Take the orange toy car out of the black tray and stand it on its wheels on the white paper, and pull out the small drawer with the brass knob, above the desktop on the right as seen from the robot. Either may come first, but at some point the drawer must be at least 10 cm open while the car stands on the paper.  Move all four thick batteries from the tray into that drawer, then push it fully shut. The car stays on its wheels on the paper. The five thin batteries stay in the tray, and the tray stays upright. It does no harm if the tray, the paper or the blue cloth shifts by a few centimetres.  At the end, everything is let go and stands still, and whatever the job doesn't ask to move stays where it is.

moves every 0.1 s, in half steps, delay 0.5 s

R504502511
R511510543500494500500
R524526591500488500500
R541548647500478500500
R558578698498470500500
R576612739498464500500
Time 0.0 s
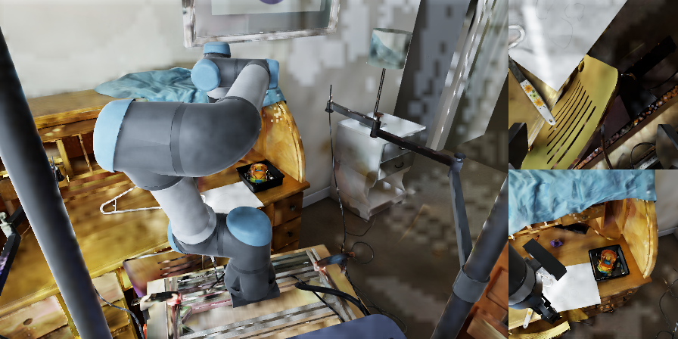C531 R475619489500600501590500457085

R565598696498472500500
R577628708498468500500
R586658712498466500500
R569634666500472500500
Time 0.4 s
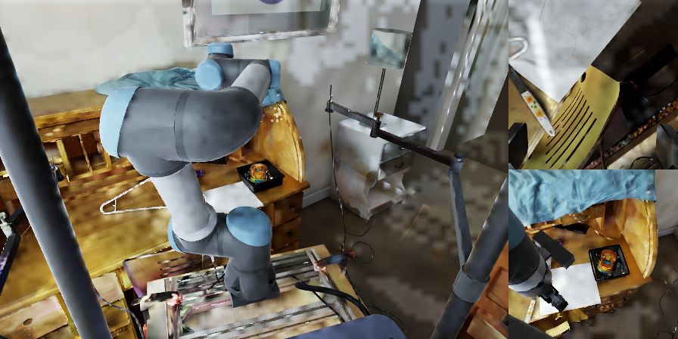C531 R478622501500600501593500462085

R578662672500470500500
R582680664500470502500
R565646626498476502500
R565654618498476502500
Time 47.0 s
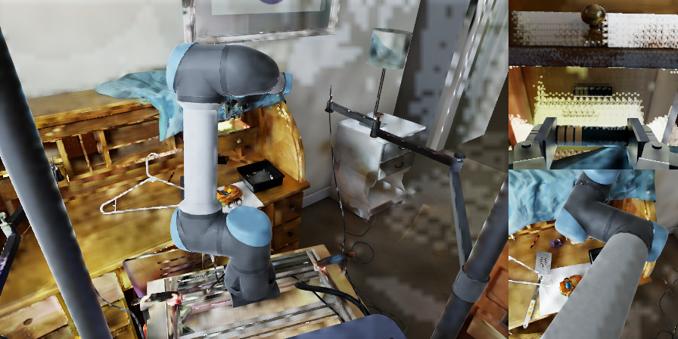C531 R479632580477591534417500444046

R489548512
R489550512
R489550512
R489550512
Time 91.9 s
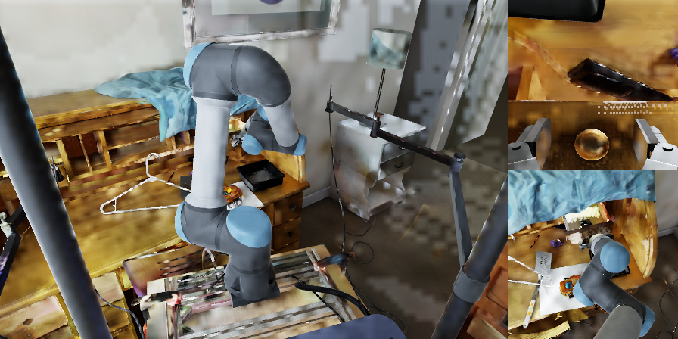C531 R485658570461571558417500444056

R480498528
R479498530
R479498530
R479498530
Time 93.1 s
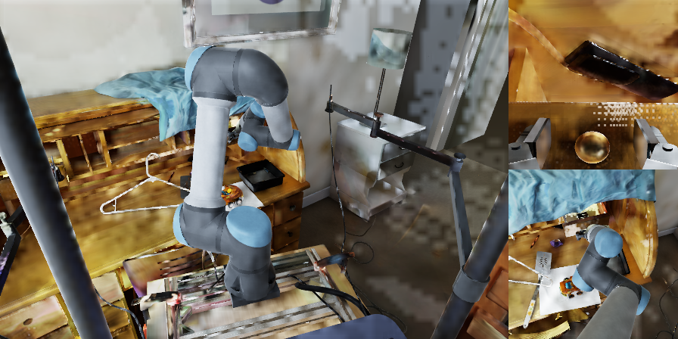C531 R478659580461571558417500445056

R479496530
R479496530
R479498530
R479498530
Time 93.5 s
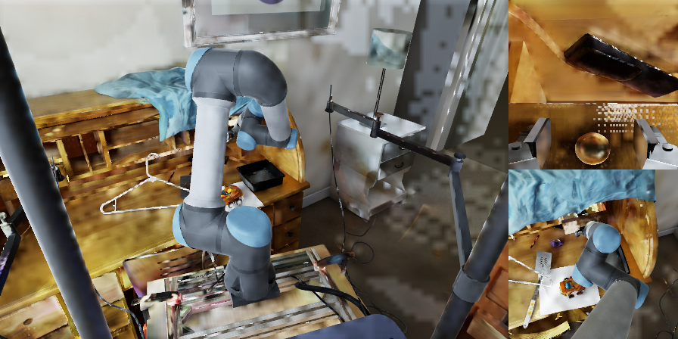C531 R476659583461571558417500445056

R479498530
R479498530
R479498530
R480498528
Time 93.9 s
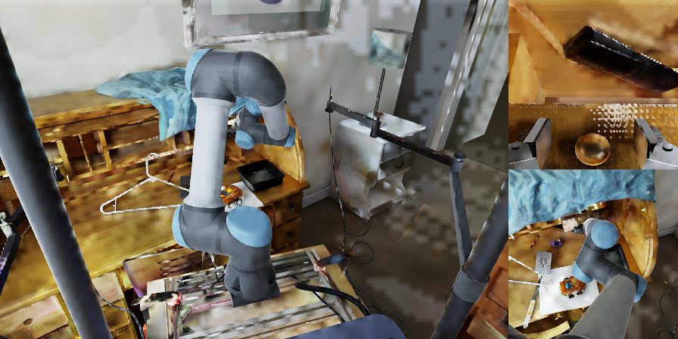C531 R474659587461571558417500445056

R483498523
R488498516
R491498512
R492498509
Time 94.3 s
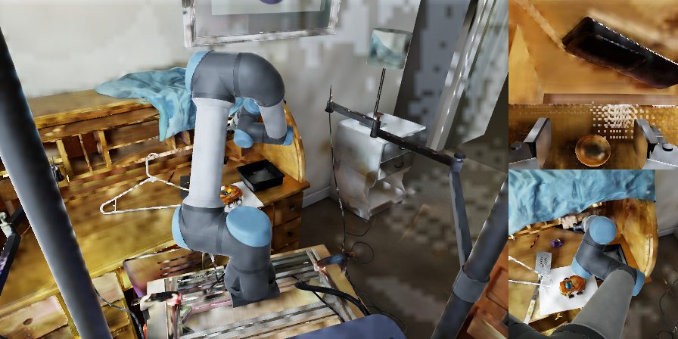C531 R472659590461571558417500444056

R494496509
R494496507
R494496507
R494496507
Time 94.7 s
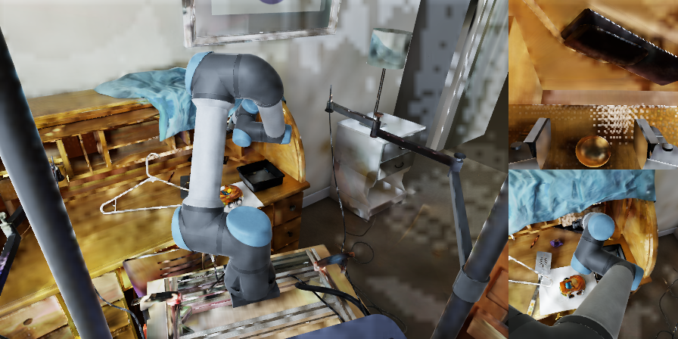C531 R470659592461571558417500445056

R494496507
R494496507
R494496507
R494496507
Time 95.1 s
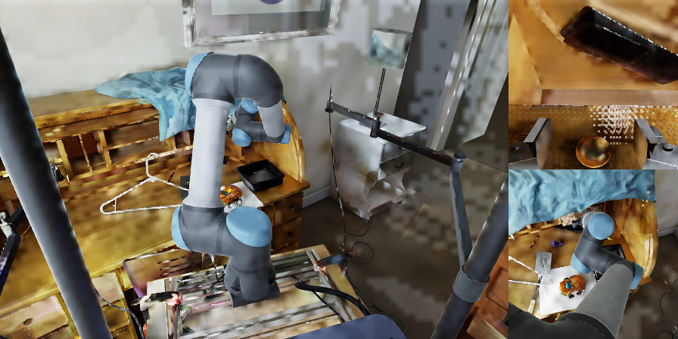C531 R470659593461571558417500444056

R494496507
R494496507
R494496507
R492496507
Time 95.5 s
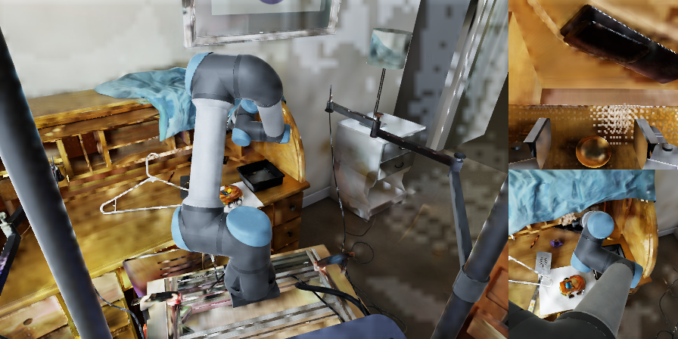C531 R469659594461571558417500444056

R492496507
R492496507
R494496507
R492496509
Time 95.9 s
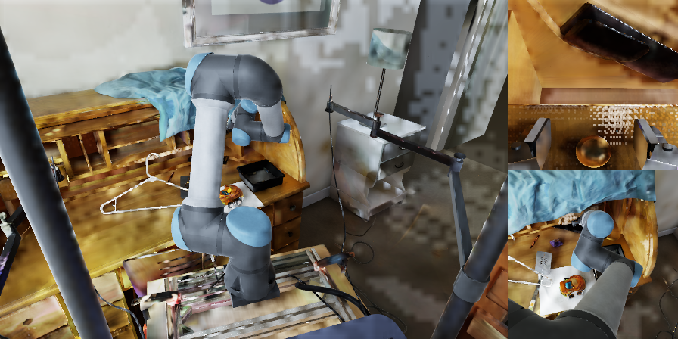C531 R469659594461571558417500444056

R492496509
R500500500
R500500500
R500498498
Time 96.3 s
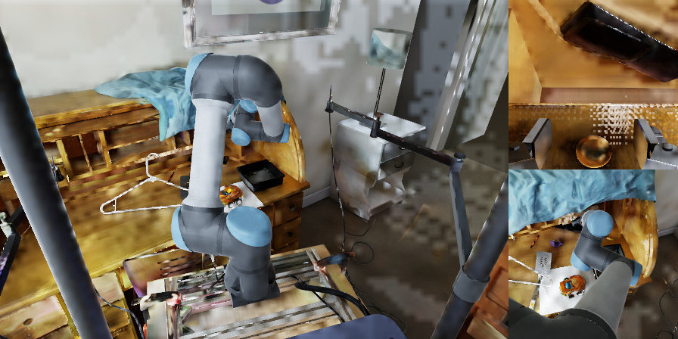C531 R469660595461571558417500445056

hold
R512476480
R522456464
R539424439
R554396419
R545410432
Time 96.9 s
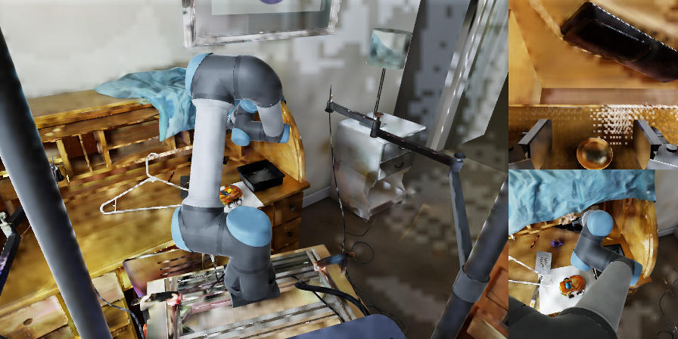C531 R469660595461571558417500445056

R533432450
R519456469
R508474483
R504486493
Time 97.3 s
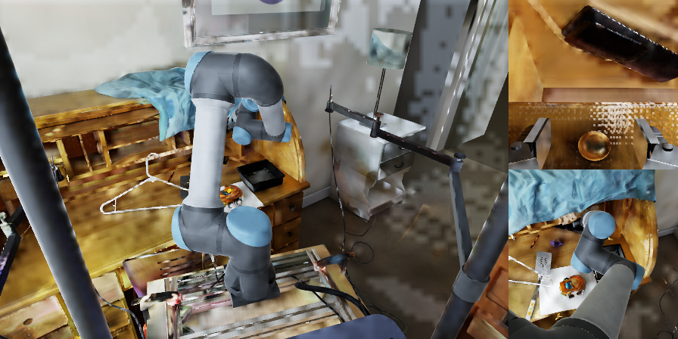C531 R472655590461571558417500445056

R498494500
R497502504
R497506505
R497506505
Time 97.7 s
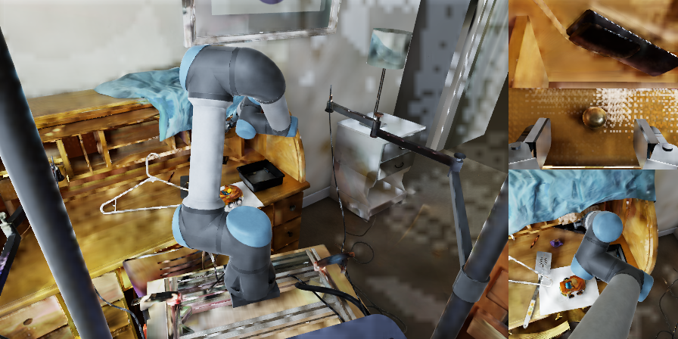C531 R476648584461571558417500445056

R497506505
R497506505
R499506504
R500504502
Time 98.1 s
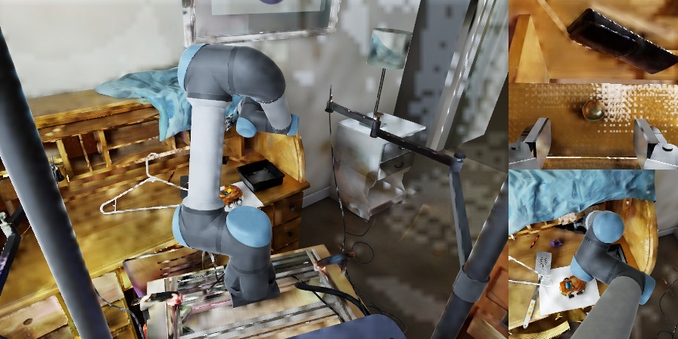C531 R477645583461571559417500444056

hold
hold
hold
hold
hold
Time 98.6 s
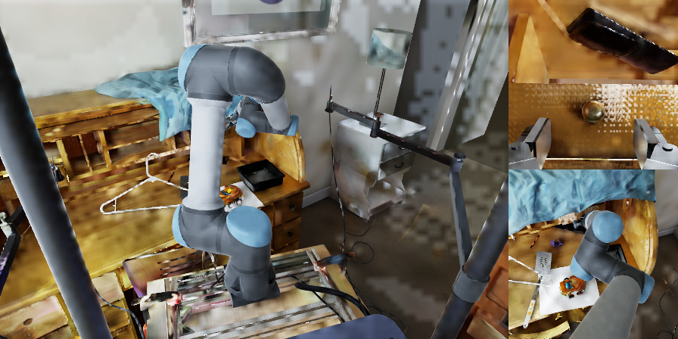C531 R476646584461571558417500444056

hold
hold
hold
hold
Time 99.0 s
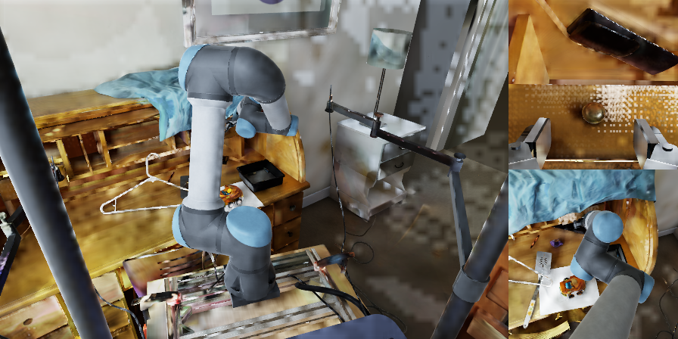C531 R476646584461571558417500444056

hold
hold
hold
hold
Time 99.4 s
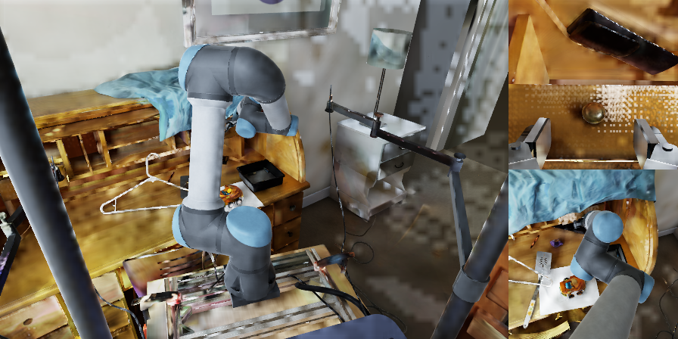C531 R476647584461571558417500444056

hold
hold
hold
hold
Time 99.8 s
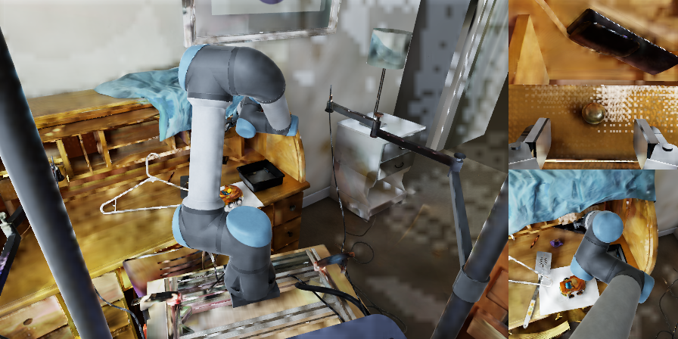C531 R476647584461571558417500444056

done
